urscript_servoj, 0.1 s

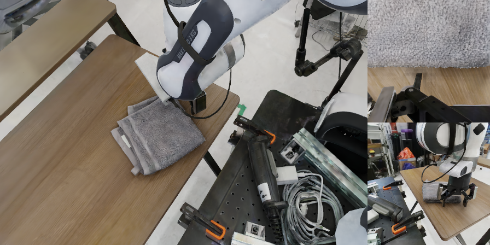R joints -7 33 -5 -128 3 161 102, 520 -111 8, 0 -1 -100, 91 -43 0, 89. Camera 223 348 798, 29 -43 -86, -83 -55 0
servoj([-0.1194, 0.5832, -0.0847, -2.2262, 0.0479, 2.8018, 1.7717])
rq_move(0)

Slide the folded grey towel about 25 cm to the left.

servoj([-0.0626, 0.5882, -0.0757, -2.2237, 0.0563, 2.8120, 1.8247])
